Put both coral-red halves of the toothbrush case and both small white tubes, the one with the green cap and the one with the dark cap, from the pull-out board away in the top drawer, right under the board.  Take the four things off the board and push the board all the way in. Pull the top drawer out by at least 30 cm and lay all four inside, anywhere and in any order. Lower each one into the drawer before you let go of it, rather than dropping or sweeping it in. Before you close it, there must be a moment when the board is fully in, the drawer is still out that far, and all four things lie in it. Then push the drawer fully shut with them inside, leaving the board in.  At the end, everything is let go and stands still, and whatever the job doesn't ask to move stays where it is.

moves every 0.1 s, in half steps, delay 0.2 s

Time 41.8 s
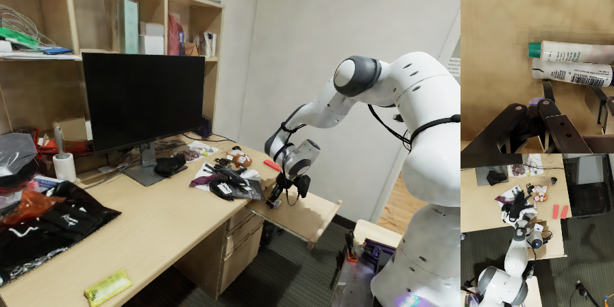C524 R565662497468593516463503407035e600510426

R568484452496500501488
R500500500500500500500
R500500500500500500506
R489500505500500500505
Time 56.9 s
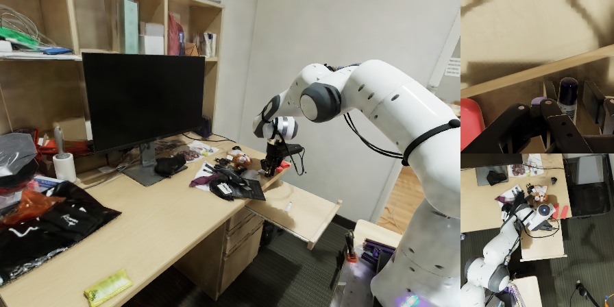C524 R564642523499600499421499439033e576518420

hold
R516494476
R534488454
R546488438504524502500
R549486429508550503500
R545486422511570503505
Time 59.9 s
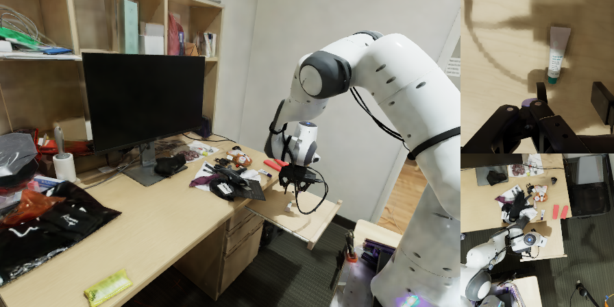C524 R586646492505599514405500533046e568500406

R498500507
R497500506
R497502503
hold
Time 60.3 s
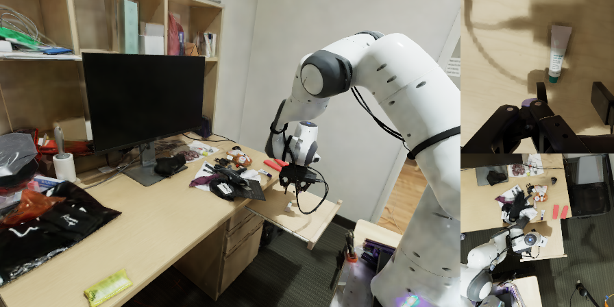C524 R586646493504599514405500532046e569500406

hold
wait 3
R507526496499512501491
R513548493499524501491
R516568496500522500492
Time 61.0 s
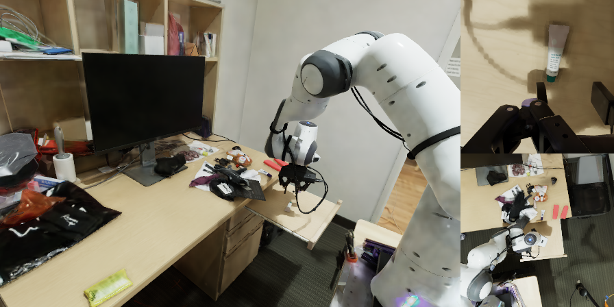C524 R586647493504599514406499533045e569501407

R514582503500514500500
R510576510501508499500
R507564516504504499500
R505546517
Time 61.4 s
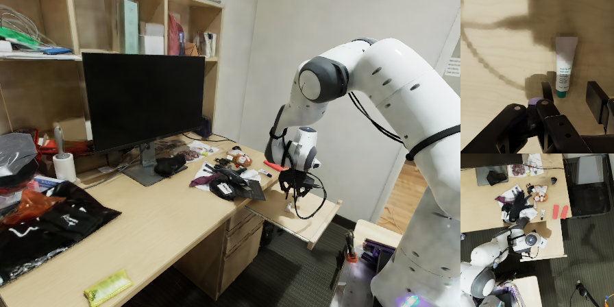C524 R587655491505599511409500541037e569505409

R501532516
R500520514
R500514511
R501510510
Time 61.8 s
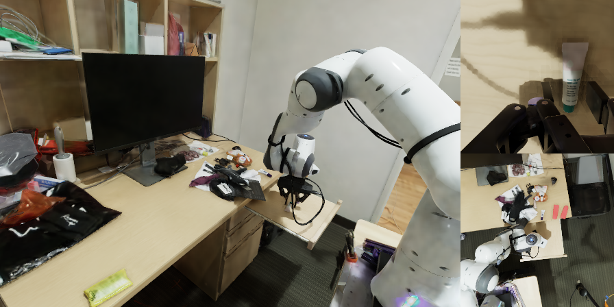C524 R588660492505599511409500541037e569510412

R501508507
R503508506
R503510506
R503508506503500500463
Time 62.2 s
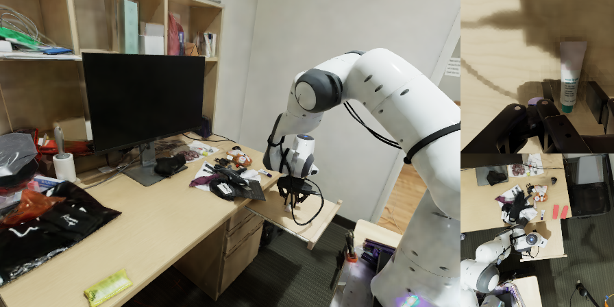C524 R588660492505599512409500542037e569511412

R503508503501498499463
R501504504500498500465
R500500503500498500475
R500498500500500500484
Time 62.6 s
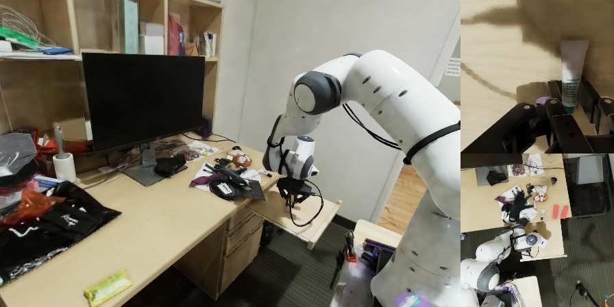C524 R588662493505599513409499542021e569512412

R501498499500500500486
R501498499500500500486
R501498499500500500486
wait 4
R500478497
R500458497
R499432493
R496408487
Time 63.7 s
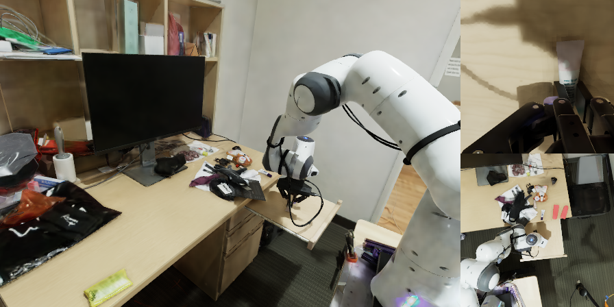C524 R588661494505599513409499542014e568511412

R493408479
R491418470493500501490
R492444466490500501490
R495466466490502501490
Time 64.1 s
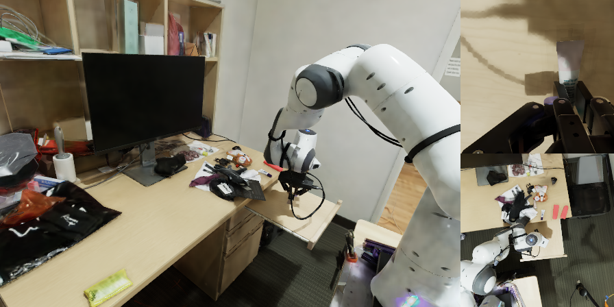C524 R588651496506598517409498541014e568506409

R498482469492502500490
R498490472492502500490
R498490474492502500490
R496490476492502500490
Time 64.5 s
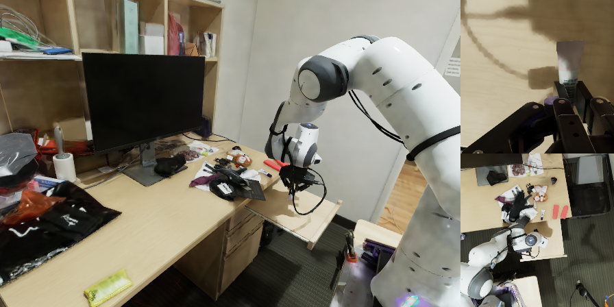C524 R588648495505599516409498541014e568503407

R496488482492502500490
R496490487
R499492493
hold
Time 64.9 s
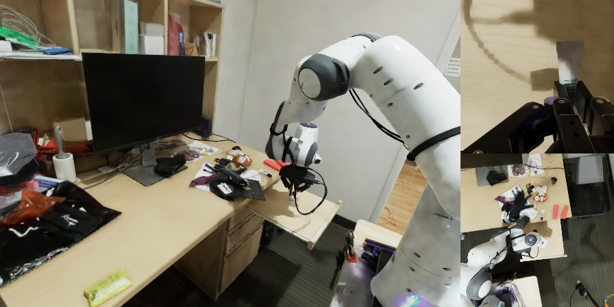C524 R588647493506599513409500542014e568502406

hold
hold
R500504503
R498504504
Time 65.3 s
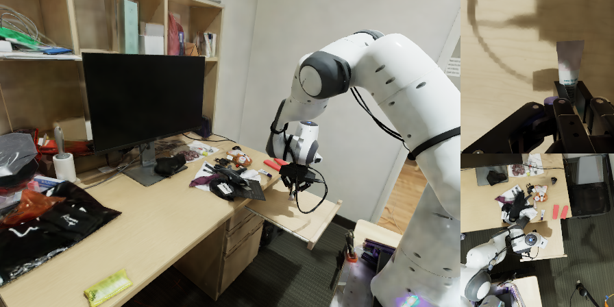C524 R588646492505599512409500542014e568500405

R498504504
R498504504
R498504504
R498504504
R498504504
R498504504
R498504504
R498504504
R500504503
R500504503
R501504501
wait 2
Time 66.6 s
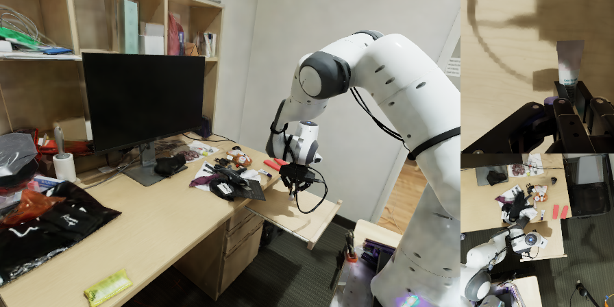C524 R587646492505599512409500542014e568501406

hold
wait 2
R491476520
R483454538
R477444557500474500490
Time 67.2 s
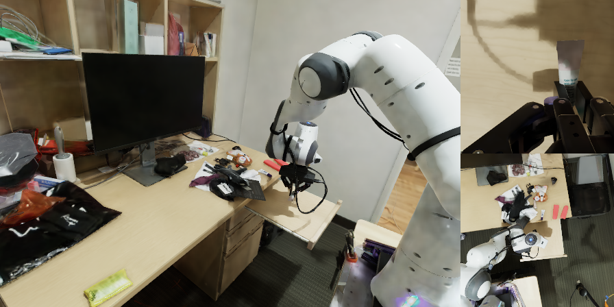C524 R587647492506599512409500542014e568501406

R473442567500448500490
R468446574499428501490
R468450583500416503490
R464452595498412504490
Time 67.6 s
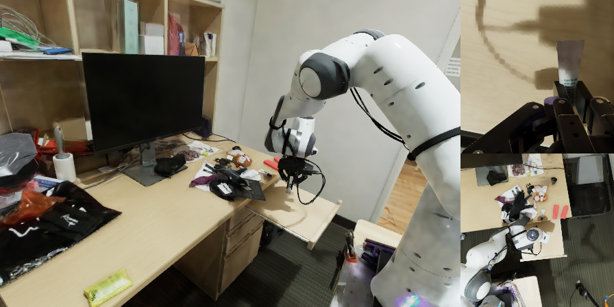C524 R584641501505599513404501530014e569501406

R458454606498408504490
R452462609498408504490
R450472610498406504490
R449496609500410503490
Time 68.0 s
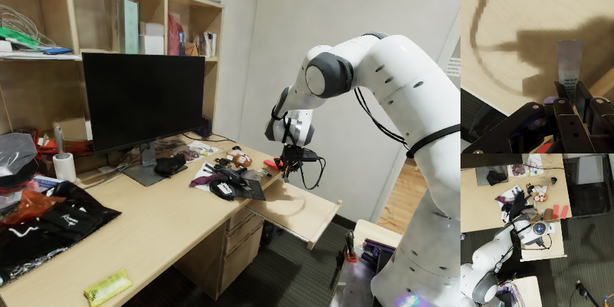C524 R579634514499599513401501488014e575501411

R449514609501414501490
R446542609501440501490
R443564609501464501490
R450568589503480500490
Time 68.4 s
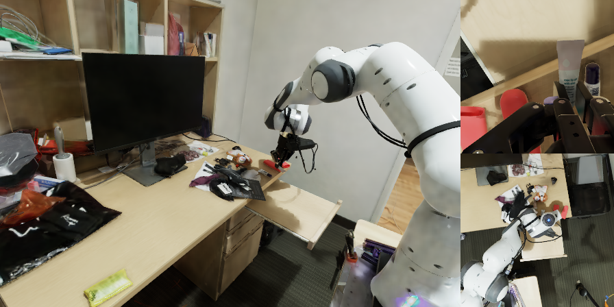C524 R573631528493599511414499448014e581508418

R456564570503486500490
R466550549503492500490
R474530536
R481512526
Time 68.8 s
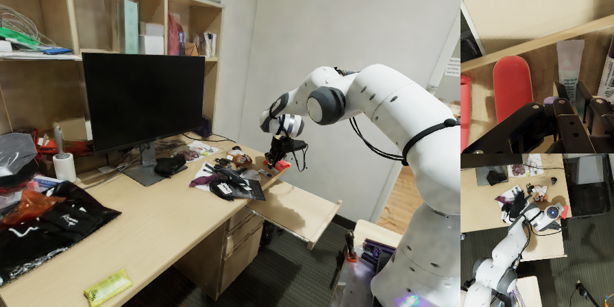C524 R567640539492599510421499439014e584524424

R485502519
R488496514
R490496510
R490498507
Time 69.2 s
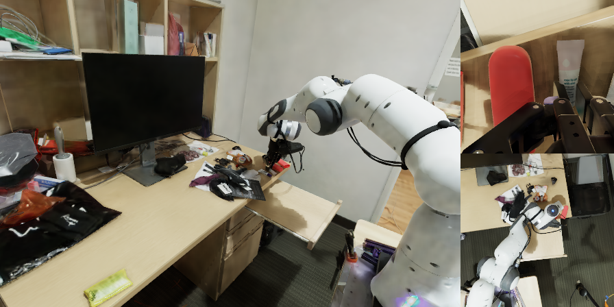C524 R566642541492599510421500439014e585530426

R491498505
R491500503500498500516
R494500503500500500516
R496502501500500500516
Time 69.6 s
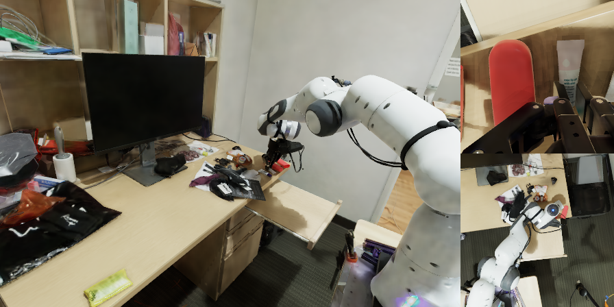C524 R565642542491599510421500438014e585530426

R499502501500500500509
hold
hold
hold
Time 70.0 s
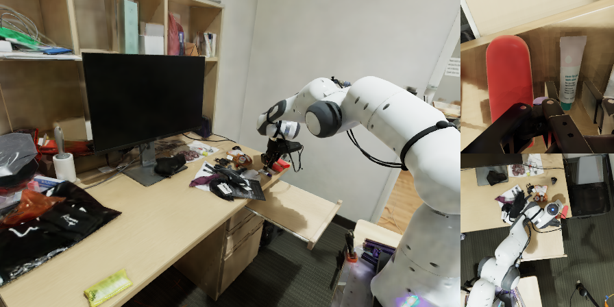C524 R565642542491599510421500438030e585531426

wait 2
R506468492
R510438485
R532408464497506500500
R553386439493512501500
R585418400486530502495
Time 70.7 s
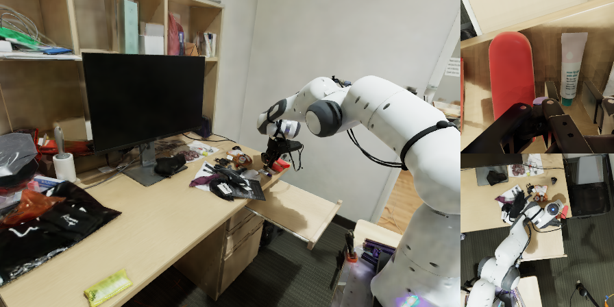C524 R565638543491599511421500439030e585527425

R605458367480546505495
R617500345476556506492
R622524338474562508500
R620532342477564508493
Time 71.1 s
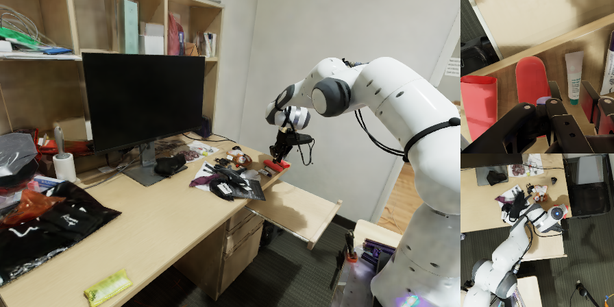C524 R578631534491599505412495453025e586514423

R619532349481566507500
R616528355484566507493
R617526359484568507500e533430477
R617524362484568507493e540436481
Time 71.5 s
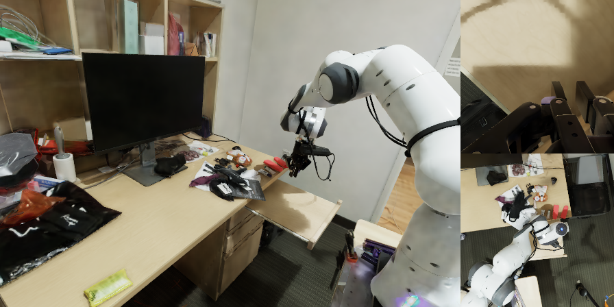C524 R596638514489599494402488483017e589505421

R618522363486568508500
R614522364486568508493
R611524367486568508500
R610524369484568507493
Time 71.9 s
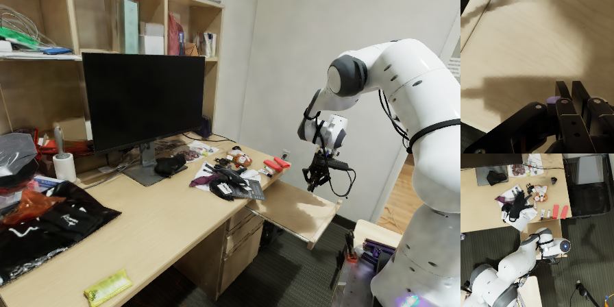C524 R614645496483598487402486516010e595501421

R611524370486568505500
R599538381486562505494
R588550392487558507500
R556568425493540507500
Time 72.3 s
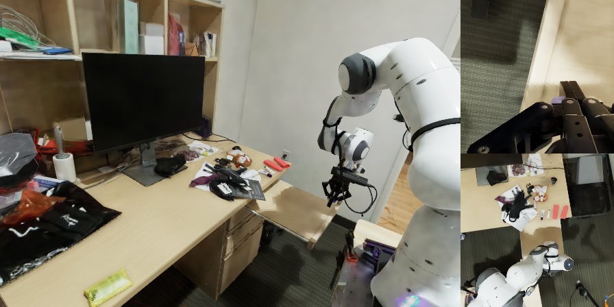C524 R628651481477596484411486543002e602501422

R528586454496526507500
R508582476500514506500
R499574493501506504500
R503554500
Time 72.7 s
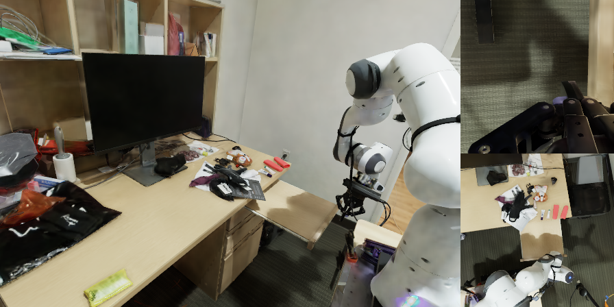C524 R637660470470594484421486560000e608504425

R507536504506502500500
R510520505506502500500
R511510503507504499500
R497502511508504503500
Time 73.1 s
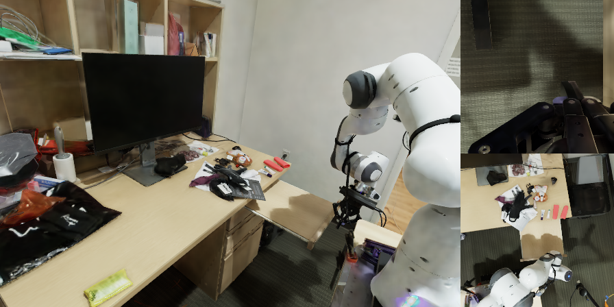C524 R636668469469593482422485561000e610511428

R483498519510504505500
R470498526510504507500
R462496530510504507500
R444496540512506510500
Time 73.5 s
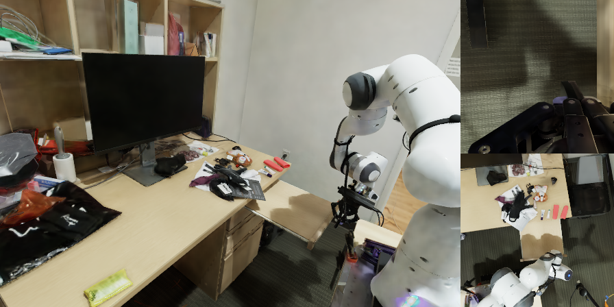C524 R633669472467593484422483561000e610512428

R428496549515508513500
R396496571519508520500
R373496584523508522500
R359494590525508523500
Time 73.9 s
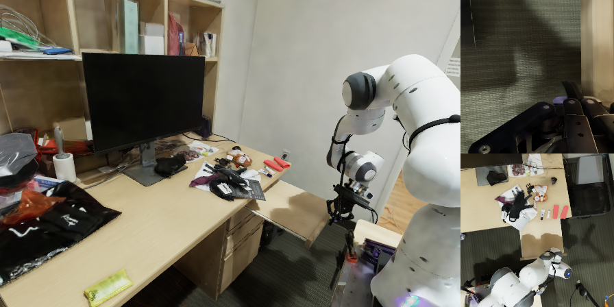C524 R627669477463592488424478561000e609513428

R356494590525508523500
R359494590525506523500
R363496588526506522500
R366498588526508522500
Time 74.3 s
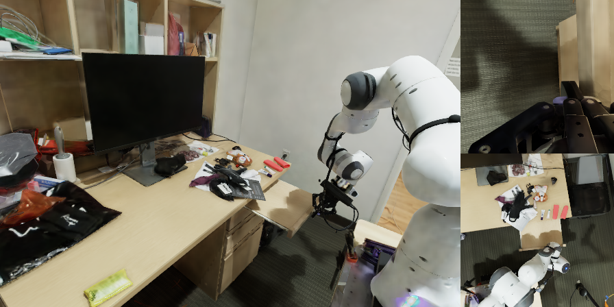C524 R609668488453588497429464560000e608514429

R368498587526508522500
R368498587523508522500
R368498587523508522500
R373498584525508520500
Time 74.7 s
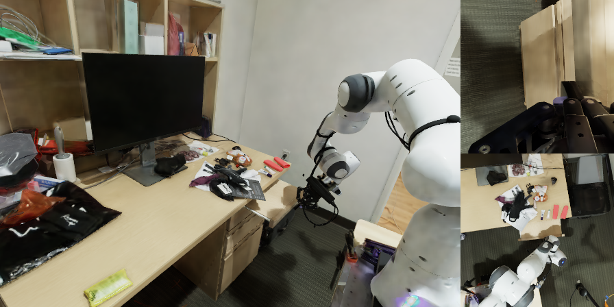C524 R593667498445583505434453558000e607517429

R376500582524508519500
R399502568521508516500
R419502554517508512500
R444504540513506507500
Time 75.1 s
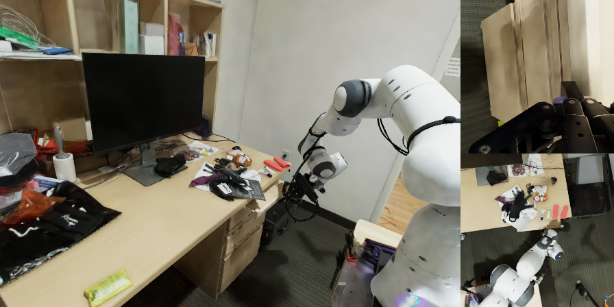C524 R577667508437577513440442555000e606522430

R458504529511506506500
R471504519508506503500
R477504514507506502500
R512510489515508507500
